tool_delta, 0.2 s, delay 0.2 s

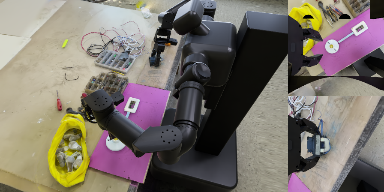R 76 963 1183, -26 97 -3, 17 2 -99, 87. L -169 826 482, 0 100 0, 64 0 -77, 62. Camera 995, 0 75 66, 100 0 0

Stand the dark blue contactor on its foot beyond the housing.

R500500500500500500458 L500500500500500500501
